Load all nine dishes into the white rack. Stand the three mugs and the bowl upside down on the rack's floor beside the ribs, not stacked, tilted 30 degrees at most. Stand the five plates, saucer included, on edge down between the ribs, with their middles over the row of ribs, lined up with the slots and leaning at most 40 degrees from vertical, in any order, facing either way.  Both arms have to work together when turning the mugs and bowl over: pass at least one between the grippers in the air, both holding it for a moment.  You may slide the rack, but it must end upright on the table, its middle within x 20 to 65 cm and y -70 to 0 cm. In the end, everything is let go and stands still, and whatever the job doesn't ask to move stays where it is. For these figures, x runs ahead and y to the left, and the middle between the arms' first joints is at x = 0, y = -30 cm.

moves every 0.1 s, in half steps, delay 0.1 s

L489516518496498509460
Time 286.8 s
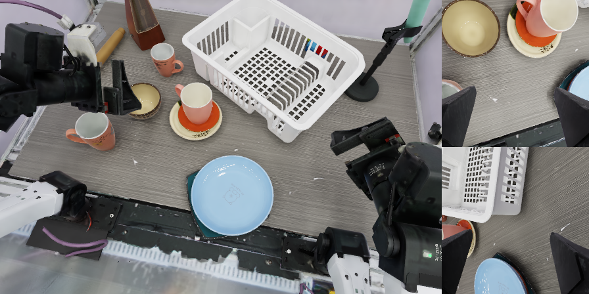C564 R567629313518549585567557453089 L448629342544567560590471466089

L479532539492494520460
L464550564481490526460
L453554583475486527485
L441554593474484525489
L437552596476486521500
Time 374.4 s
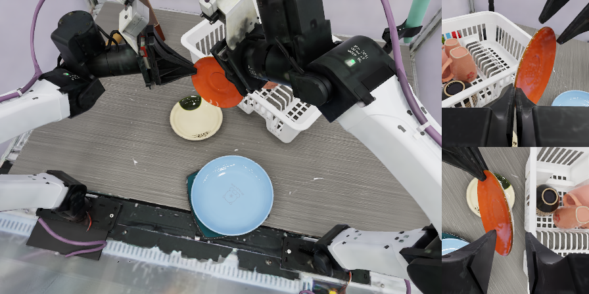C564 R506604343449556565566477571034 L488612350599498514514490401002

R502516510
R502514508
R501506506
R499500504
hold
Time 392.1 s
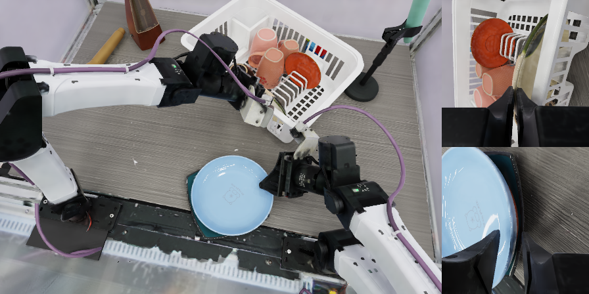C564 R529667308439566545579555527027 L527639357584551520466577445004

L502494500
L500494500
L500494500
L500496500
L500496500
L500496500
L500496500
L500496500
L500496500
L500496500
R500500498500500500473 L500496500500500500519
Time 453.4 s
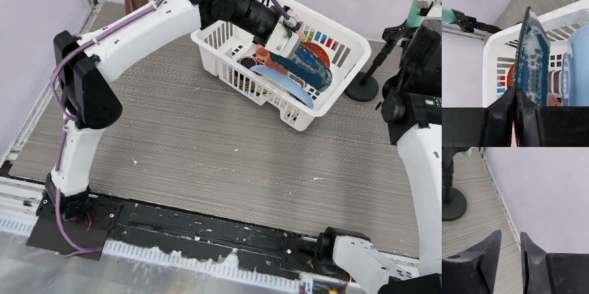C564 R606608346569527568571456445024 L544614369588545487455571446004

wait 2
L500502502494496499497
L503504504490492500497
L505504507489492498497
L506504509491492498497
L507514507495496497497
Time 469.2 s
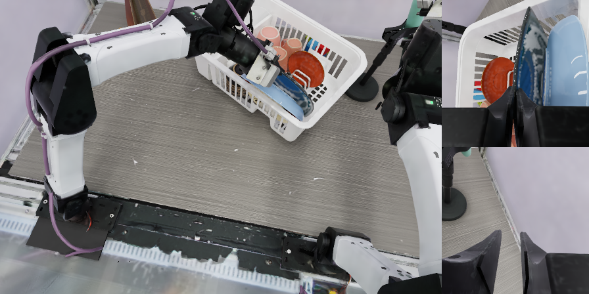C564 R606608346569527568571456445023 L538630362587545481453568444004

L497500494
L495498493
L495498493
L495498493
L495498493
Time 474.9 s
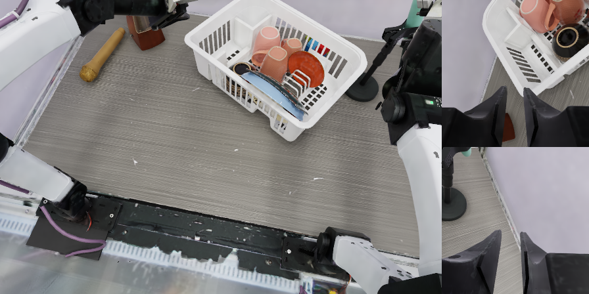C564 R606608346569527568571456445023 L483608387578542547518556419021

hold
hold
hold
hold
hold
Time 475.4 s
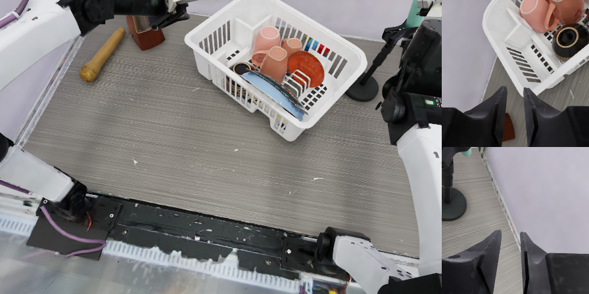C564 R606608346569527568571456445023 L483608387578542547518556419021

hold
hold
hold
hold
hold
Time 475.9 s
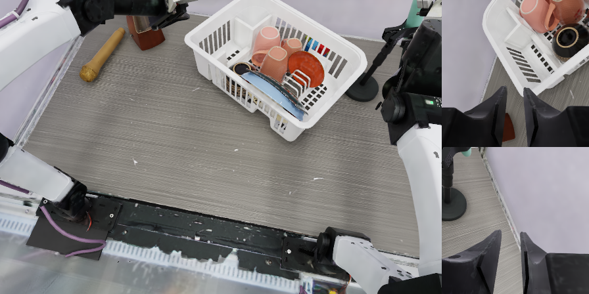C564 R606608346569527568571456445023 L483608387578542547518556419021

done
